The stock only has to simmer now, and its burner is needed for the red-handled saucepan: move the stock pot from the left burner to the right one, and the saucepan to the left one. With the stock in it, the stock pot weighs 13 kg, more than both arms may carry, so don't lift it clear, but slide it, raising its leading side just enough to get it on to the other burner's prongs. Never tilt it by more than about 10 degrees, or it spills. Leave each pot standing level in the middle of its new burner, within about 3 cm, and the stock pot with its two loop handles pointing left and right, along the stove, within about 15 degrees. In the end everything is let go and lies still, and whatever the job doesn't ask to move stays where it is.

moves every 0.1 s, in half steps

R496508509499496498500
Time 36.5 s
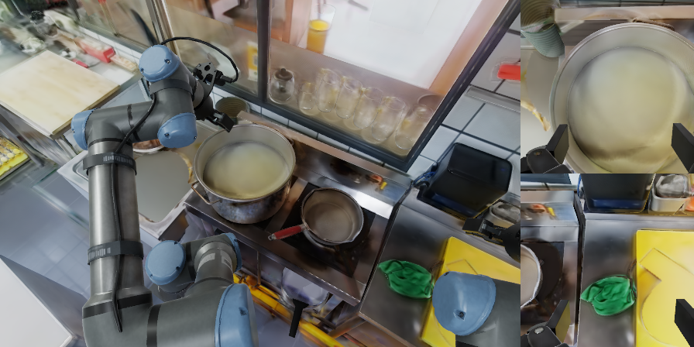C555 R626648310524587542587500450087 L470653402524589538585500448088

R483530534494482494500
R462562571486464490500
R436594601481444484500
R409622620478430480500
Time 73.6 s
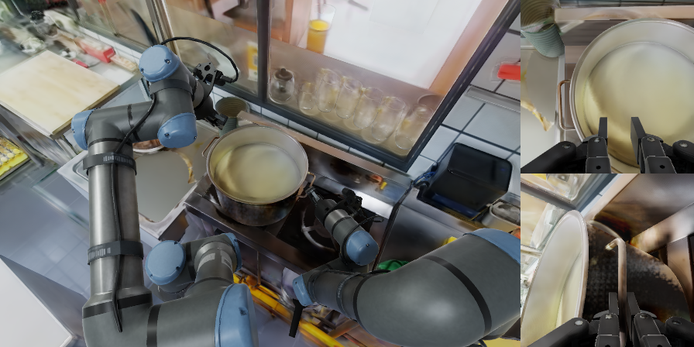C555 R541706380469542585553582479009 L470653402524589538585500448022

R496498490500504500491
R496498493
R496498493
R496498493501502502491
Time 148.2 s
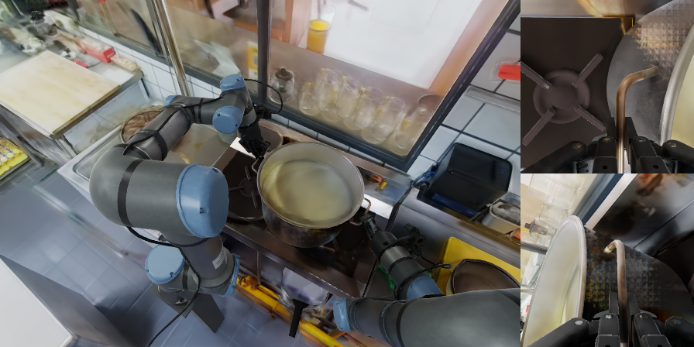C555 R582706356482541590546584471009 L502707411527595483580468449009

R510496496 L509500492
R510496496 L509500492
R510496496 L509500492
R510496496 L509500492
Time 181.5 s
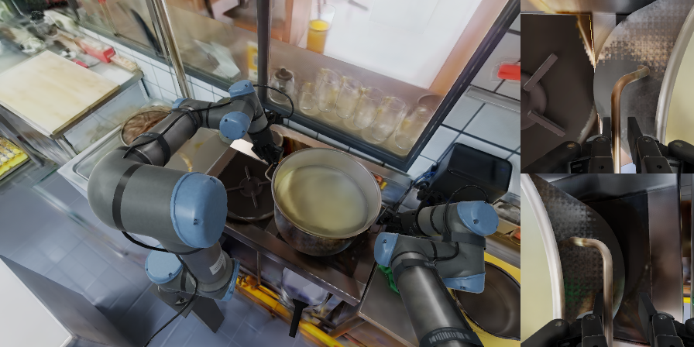C555 R599710348474589537577542451032 L515706402535591478576458450016

R507504493 L508500495
R507504496 L508500495
R508506495 L508500495
R508506495 L508500495
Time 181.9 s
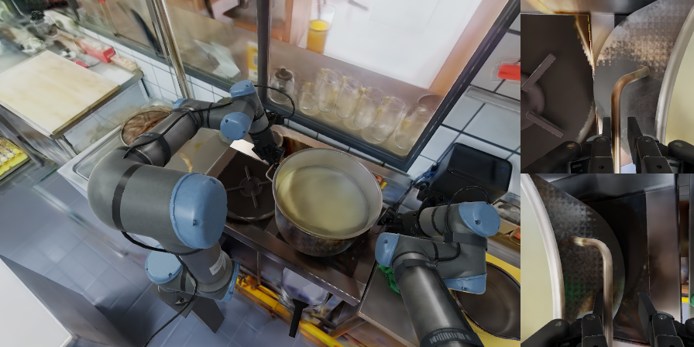C555 R600710347474589537577542451032 L515706402535591478576458450016

R508504495 L507502493
R507504493 L507502493
R500500500500500500500 L500500500
R500500500
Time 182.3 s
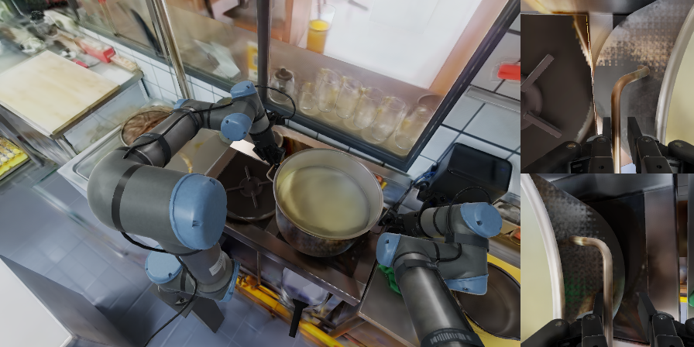C555 R600710347474589537576542451032 L516706401535591478576458450016

R490500506 L490500506
R490500506 L493500507
R492498505 L493500507
hold
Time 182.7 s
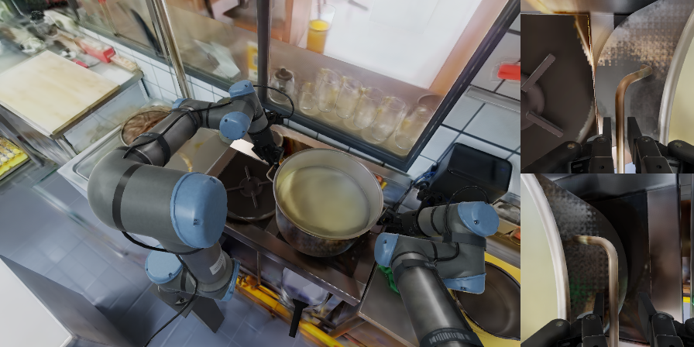C555 R599710347474589537576542451032 L515706402536591477576458450016

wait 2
R500500500 L498502501
R502500499 L500502500
R503500498
R504498500 L502502499
R503498498 L503502498
R503498498 L503502498
R503498498
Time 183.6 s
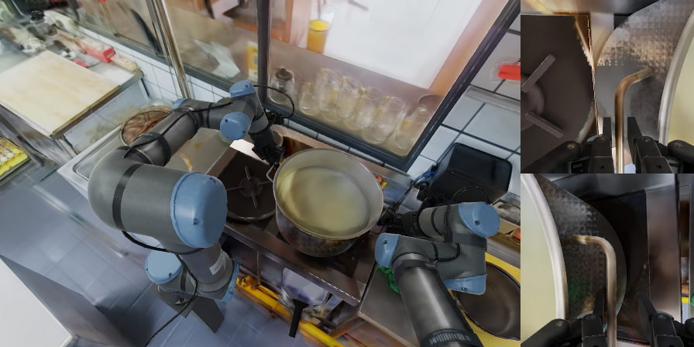C555 R599710347474589537577542451032 L515706402536591478576458450016

R504500500 L501500497
R504500500 L502500496
L502500496
R502500499 L503500498
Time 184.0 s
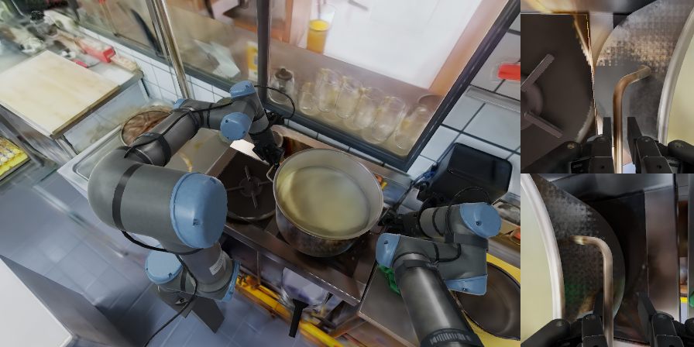C555 R600710347474589537577542451032 L516706402536591477576458450016

R502502499
R503502498 L503500498
R503502498
R505502497 L503500498
R505502497 L503498498
R507502496 L505498497
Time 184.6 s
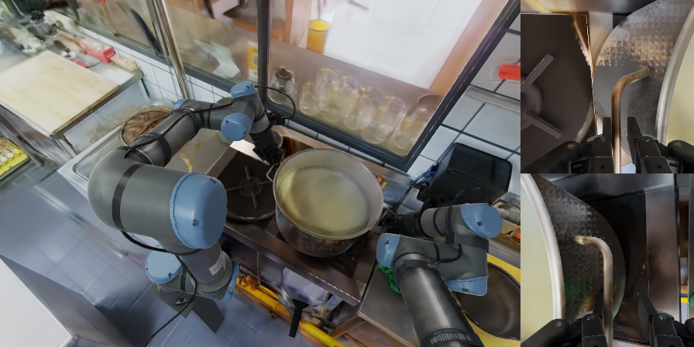C555 R600710347474589537577543452032 L516706402535591478576458450016

R507502496 L505498497
R508502495 L507498496
R508502495 L505498497
R508502495 L507498496
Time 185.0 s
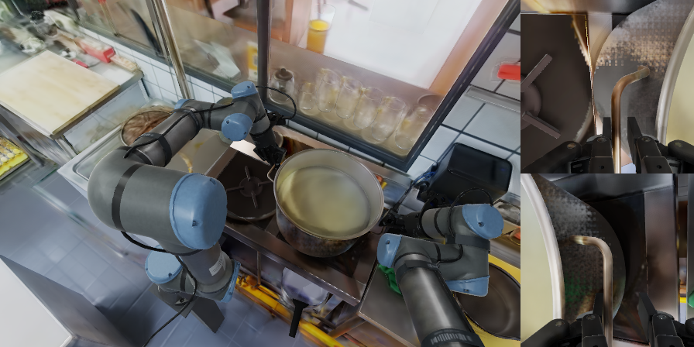C555 R600710346474589537577543452032 L517706401535591478576458450016

R507502496 L505498497
R510502496 L507498496
R510502496 L507498496
R510502496 L507500496
R507504496 L505498497
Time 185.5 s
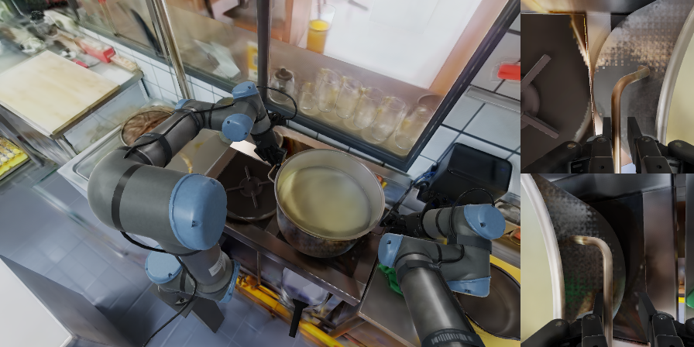C555 R601710346474589537577543452032 L517706401535591478576458450016

R507504496 L507498496
R508504495 L507498496
R508504495 L507498496
R508504495 L507498496
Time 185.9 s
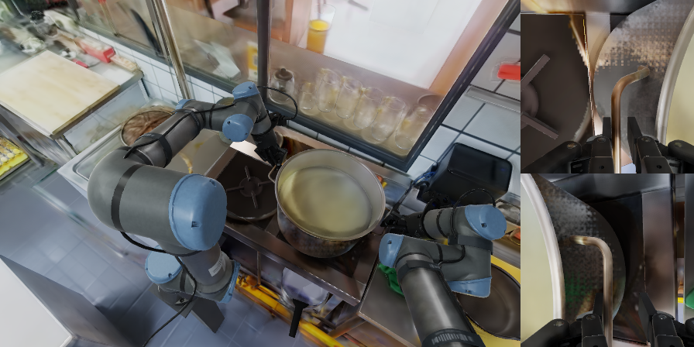C555 R602709346474589537577543452032 L517706401535591478576458450016

R508504495 L507498496
R508504495 L508498495
R508504495 L508498495
R508504495 L508498495
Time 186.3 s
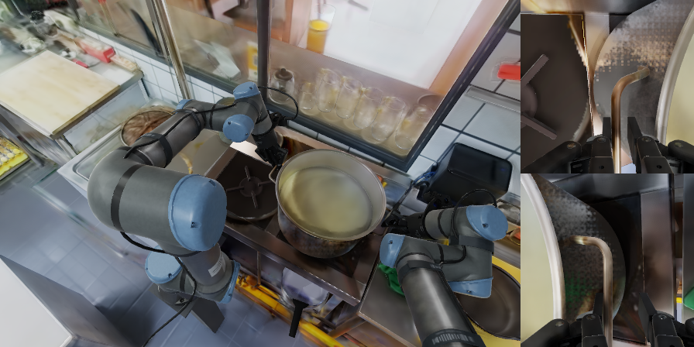C555 R602709346474589537577543452032 L518706400535591478576458450016

R508504495 L507498496
R507504493 L507498496
R507504493 L507500496
R507504493 L508500495
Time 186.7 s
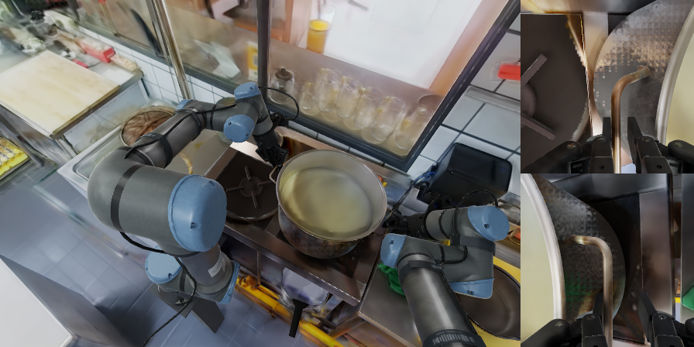C555 R603709345474589537577543452032 L518706400535591478576458450016

R508506495 L507498496
R508506495 L507498493
R508506495 L507498493
R508506495 L508498495
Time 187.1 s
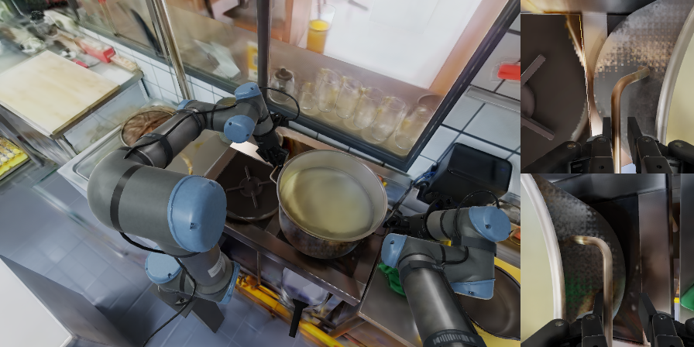C555 R603709345474589538577543452032 L519706400535591478576458450016

R507506493 L508498495
R507506493 L508500495
R507506493 L508498495
R507506493 L507498496
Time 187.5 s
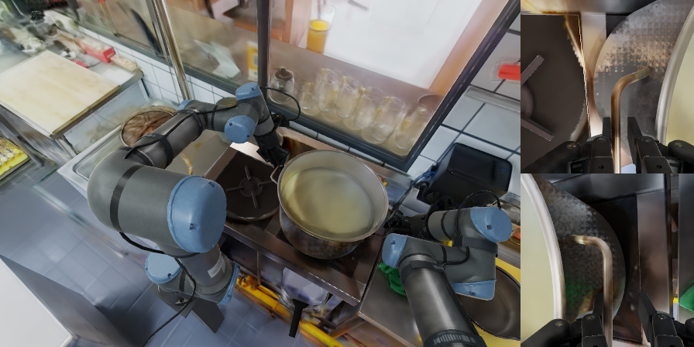C555 R604709345474589538577543452032 L520706400535591478576459450016

R507506493 L507498493
R507506493 L507498493
R507506493 L508498495
R507506493 L508498495
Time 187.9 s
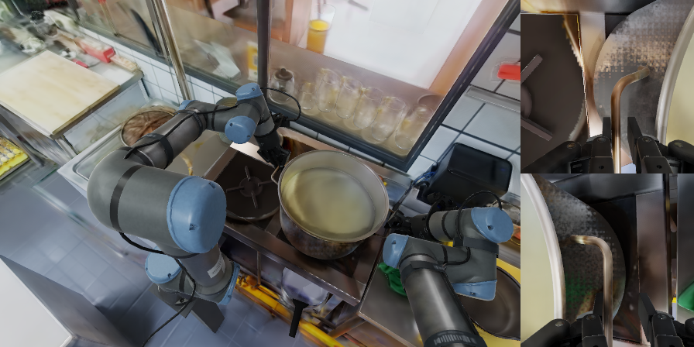C555 R604709344474589538577543452032 L520706399535591478576459450016

R500500500500500500500 L500500500
hold
L490500506
L492500505
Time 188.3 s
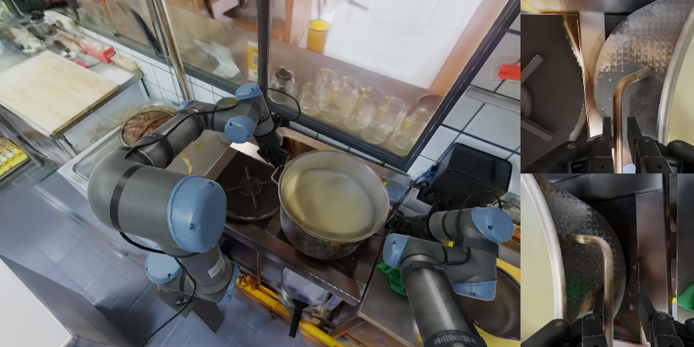C555 R604709344474589538577543452032 L519706400535591478576458450016

L493500504
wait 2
L502500499
hold
L503500498
L505500497
L505500497
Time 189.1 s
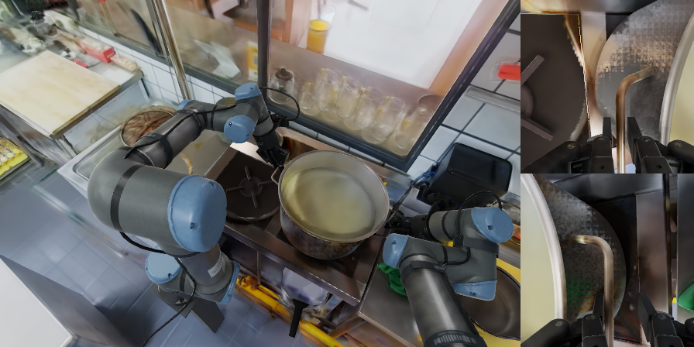C555 R604709344474589538577543452032 L519706400535591477576458450016

R502500499 L505500497
L505500497
L505500497
R501502497 L503500498
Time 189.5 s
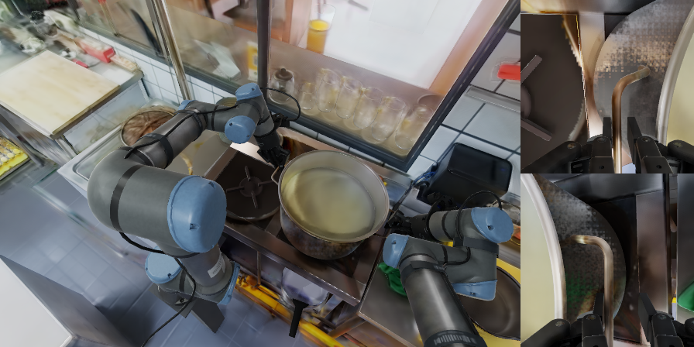C555 R604709344474589538577543452032 L520706399535591477576458450016

L503500498
R502502499 L505500497
R503502498 L505498497
R503502498 L505498497
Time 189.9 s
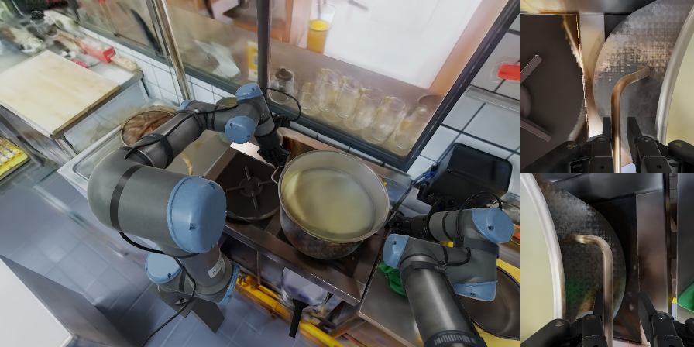C555 R604709344474589538577543452032 L520706399535591478576458450016

R503502498 L505498497
R505502497 L507500496
R505502497 L507500496
R505502497 L507500496
R505502497 L506498494
R505502497 L506498494
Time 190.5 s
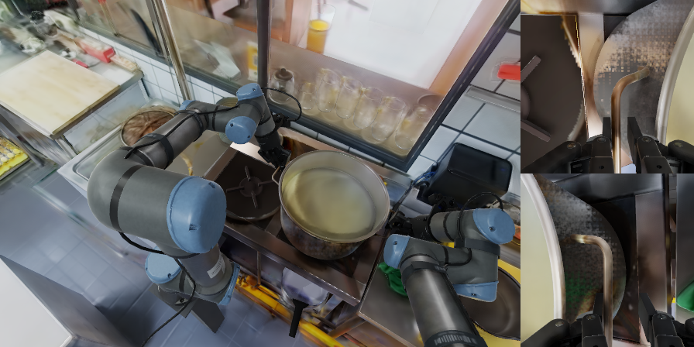C555 R605709344473589538577543452032 L521706399535591478576458450016

R505502497 L507500493
R505502497 L506500494
R507502496 L507500493
R505502497 L507500493
R507502496 L507498493
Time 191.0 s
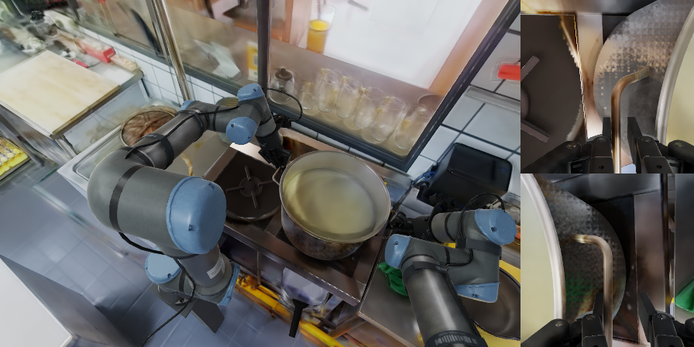C555 R605709344473589538577543452032 L521706399535591478576458450016

R505502497 L506498494
R505502497 L507498493
R505502497 L506498494
R505502497 L507498493
R505502497 L508498495
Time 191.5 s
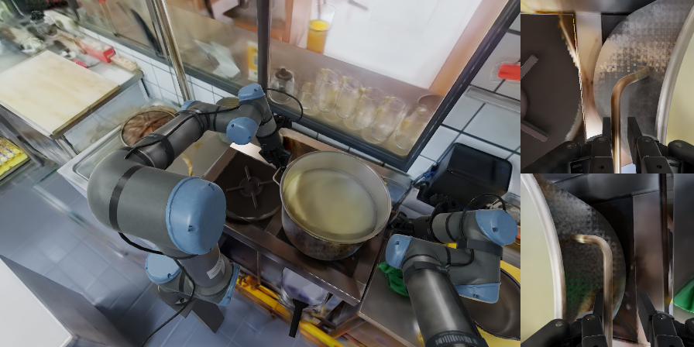C555 R606709343474589538577543452032 L522706398535591478576458450016

R505504497 L508498495
R505504497 L508498495
R505504497 L508498495
R505504497 L508498495
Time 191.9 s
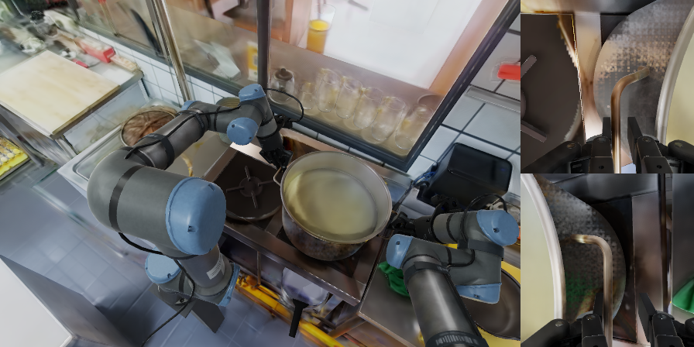C555 R606709343474589538577543452032 L522706398535591478576459451017

R504504495 L508498495
R504504495 L507498493
R504504495 L507498493
R504504495 L507498493
R505504497 L508498495
R507504496 L508498495
R507504496 L508498495
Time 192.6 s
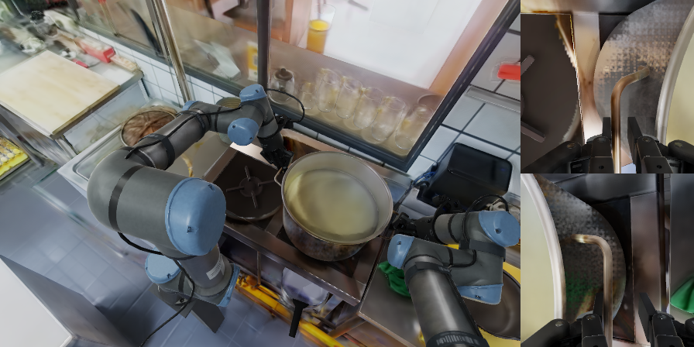C555 R607709343474589538577543453032 L523706398535591478576459450017

R504504495 L508498495
R504504495 L508498495
R504504495 L508498495
R504504495 L507498493
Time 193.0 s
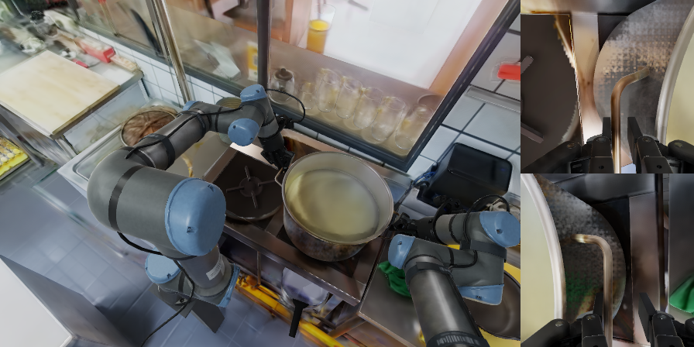C555 R607709342474589538577543452032 L523706397535591478576459450016

R505504497 L507498493
R505504497 L507498493
R507504496 L507498493
R504504495 L507498493
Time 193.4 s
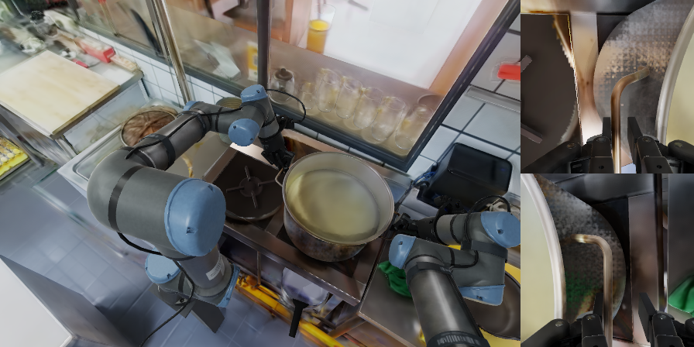C555 R608709342474589538577543453032 L524706397535591478576458450016

R504504495 L508498495
R504504495 L508498495
R504504495 L508498495
R505504497 L507498493
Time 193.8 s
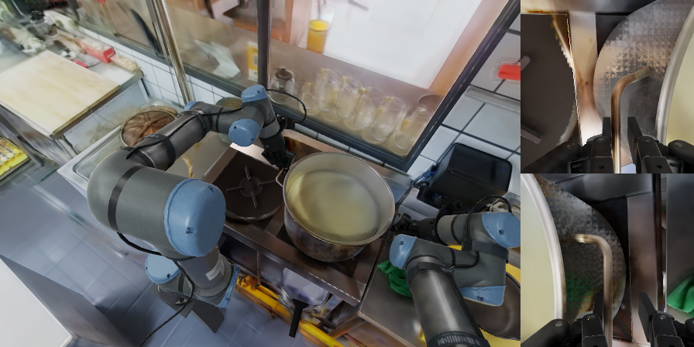C555 R608709342474589538577543453032 L524706397535591478576459450017

R505504497 L507498493
R507504496 L507498493
R504504495 L508498495
R504504495 L508498495
R504504495 L508498495
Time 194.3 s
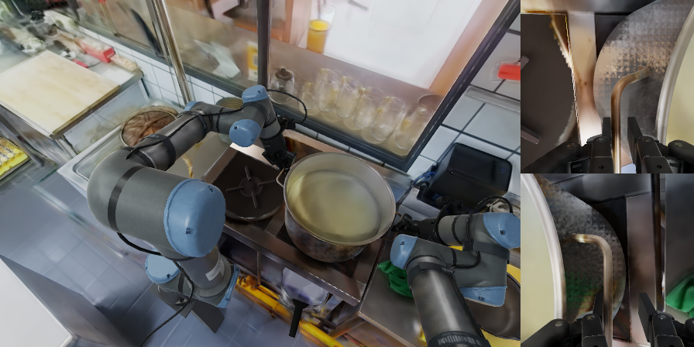C555 R609709342474589538577543453032 L524706397535591478576458451016

R504504495 L507498493
R505504497 L507498493
R505504497 L507498493
R505504497 L507498493
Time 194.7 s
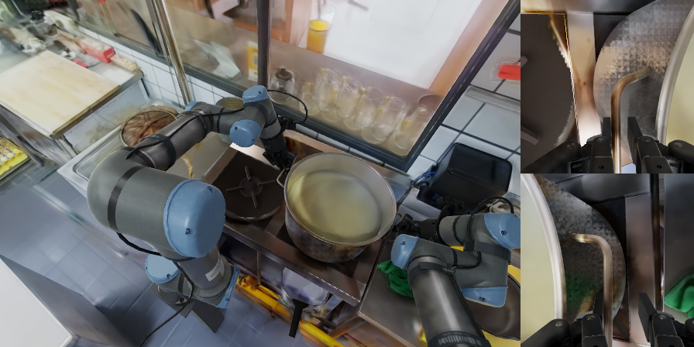C555 R609709341474589538577543453032 L525706396535591478576459450016

R502504496 L507498496
R502504496 L505498497
R502504496 L505498497
R502504496 L505498497
R502504496 L505498497
R502504496 L505498497
R502504496 L505498497
R502504496 L505498497
R502504496 L505498497
R502504496 L505498497
R502504496 L505498497
R502504496 L505498497
R499502498 L503498498
R496502500 L500500500
R493500504 L497500502
R490498506 L494500506
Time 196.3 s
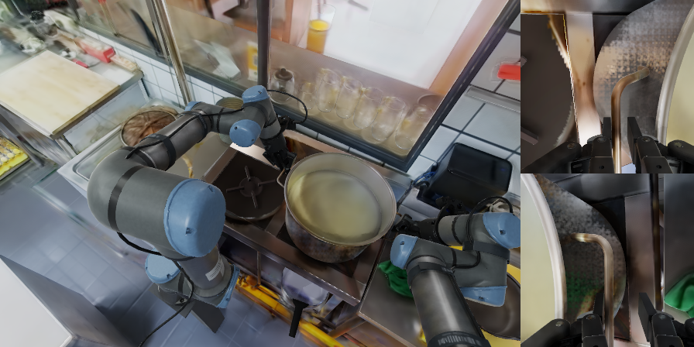C555 R609709341474589538577543452032 L525706396535591478576458450016

R494490501 L492492505
R501484497 L492484505
R506476494 L490474506
R507474493 L489470509
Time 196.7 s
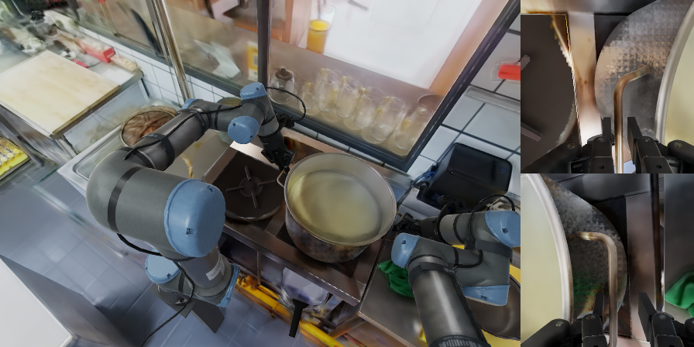C555 R609706341474589537577543452032 L523704397536591477576458450016

R506472491 L489468509
R506476491 L488472507
R505480492 L488472507
R504482495 L488470507
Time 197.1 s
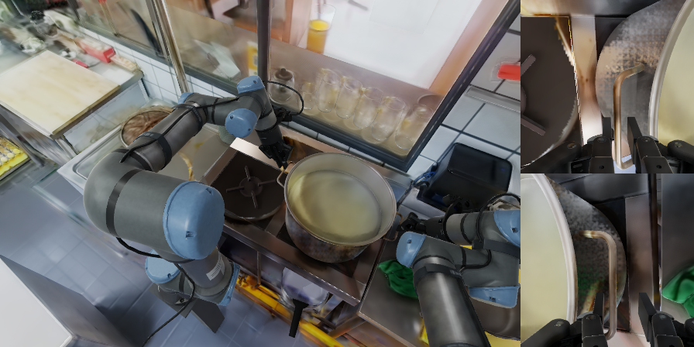C555 R610703339474589537577543452032 L521699399536591477576458451016

R504480495 L489468509
R506480494 L486468508
R505480492 L486468508
R504484495 L490474506
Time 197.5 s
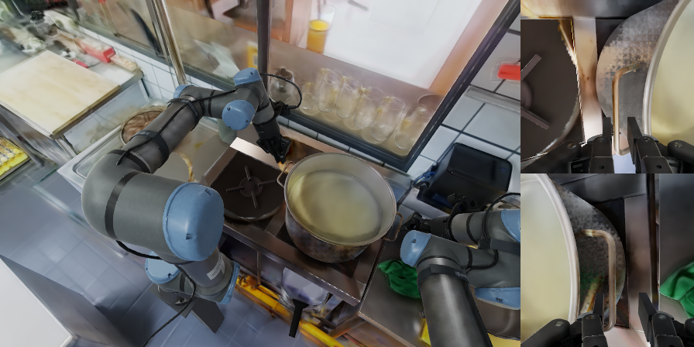C555 R611700338474589537577543452032 L519693400536591477576458451016

R502490499 L495486503
R501496502 L497496502
hold
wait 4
L493496511501496502500
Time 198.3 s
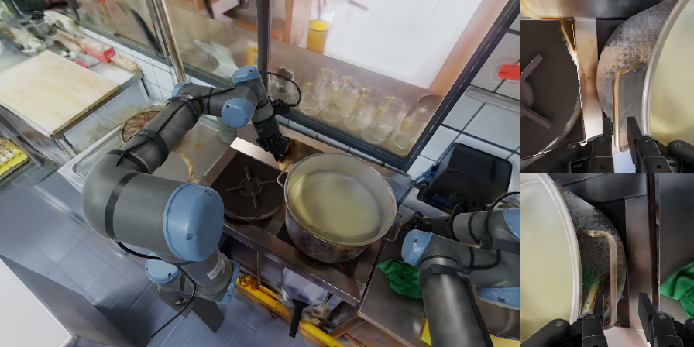C555 R611699338474589538577543452032 L519692400536591477576458451016

L470490547502490503500
L434480595503478508500
L389474644502468511500
L344468677503458512500
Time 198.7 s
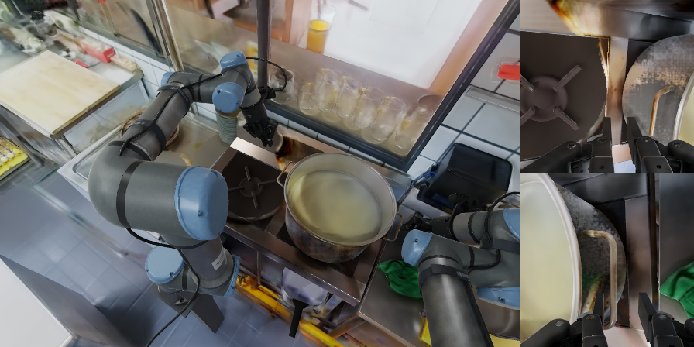C555 R611699338474589538577543452032 L505688419534593484585463462016

L293462697504450514500
L240458696503444517500
L320474623500462512500
L290474609498460513500
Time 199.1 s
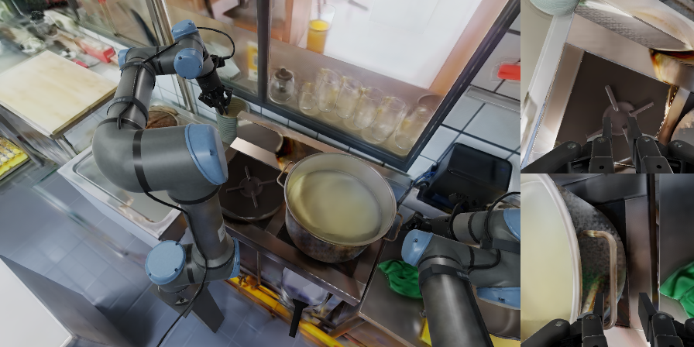C555 R611699338474589538577543452032 L467682449529596495595471488016

L231470605498450515500
L258472591500456514500
L247478558498456513500
L199474531497450514500
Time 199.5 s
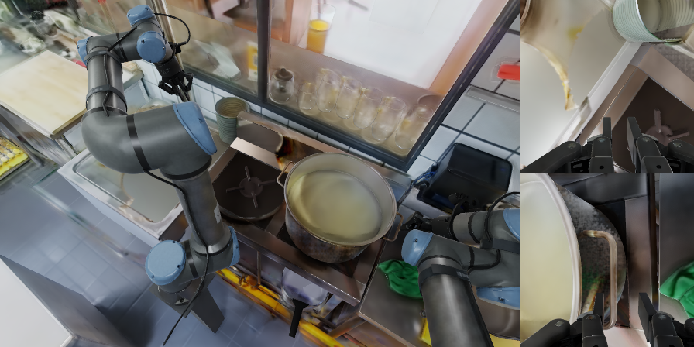C555 R611699338474589538577543452032 L420676464520598502597480516016

L231476526498456513500
L238482491496458512500
L212480460494452513500
L243480462495458510500
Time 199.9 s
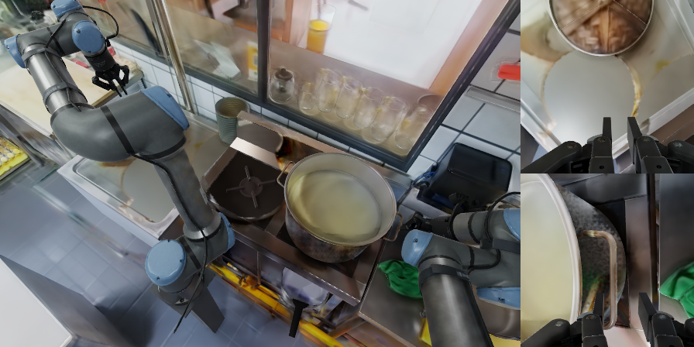C555 R611699338474589538577543452032 L372672464512599504590488541016

L273488438495462510500
L268488414495460510500
L293488421494464509500
L335492419494470506500
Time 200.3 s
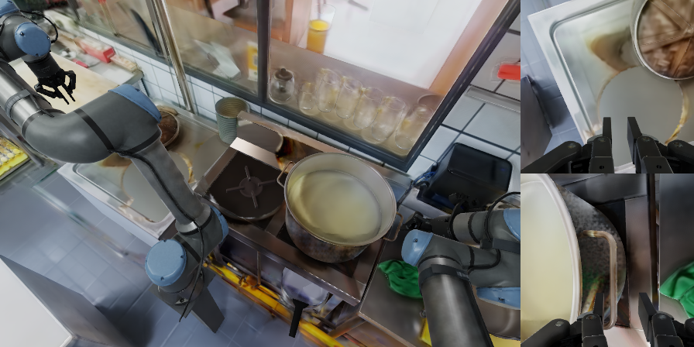C555 R611699338474589538577543452032 L329669449504600502577495564016

L351494416494474506500
L330494396495468508500
L402498433498482504500
L458500470498492501500
